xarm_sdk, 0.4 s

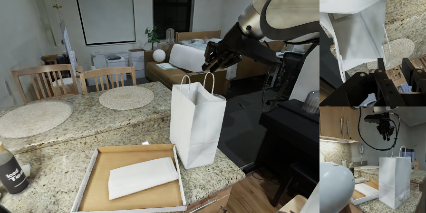R 445 -6 474, 60 15 -79, 22 91 34, 30. Camera 18 434 649, 76 -43 -49, -49 -87 0
arm.set_servo_cartesian([445.2, -6.1, 473.7, 156.5, 31.1, 153.8])
arm.set_gripper_position(286)

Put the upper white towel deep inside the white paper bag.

finish()
